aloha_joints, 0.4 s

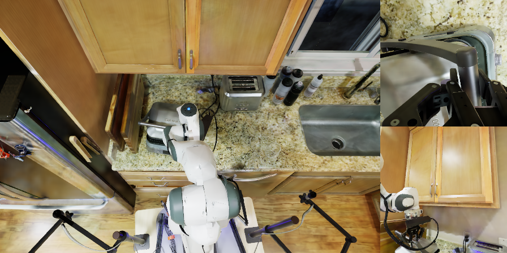R joints 0 -15 -2 -149 -3 145 -61, 469 -16 236, 18 -2 -98, -85 49 -17, 25. Camera -130 57 1438, 46 -6 -88, -13 -99 0
[0.005, -0.265, -0.035, -2.594, -0.054, 2.526, -1.058, 0.30]

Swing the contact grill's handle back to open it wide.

[0.015, -0.388, -0.003, -2.659, -0.027, 2.502, -0.989, 0.00]
